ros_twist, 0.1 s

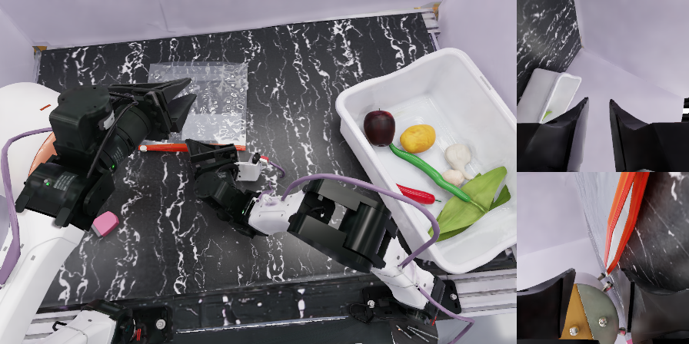R 374 137 43, 92 23 -31, -32 2 -95, 56. L 358 113 322, 83 -40 -39, 46 9 88, 27. Camera 17 10 825, 35 -2 -94, -9 -100 -1

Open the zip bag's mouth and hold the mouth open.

right_twist: {linear: {x: 0.032, y: -0.031, z: -0.001}, angular: {x: 0.00, y: 0.01, z: -0.08}}
right_gripper: {position: 0.056}
left_twist: {linear: {x: -0.010, y: -0.003, z: -0.012}, angular: {x: 0.04, y: 0.03, z: 0.00}}
left_gripper: {position: 0.026}
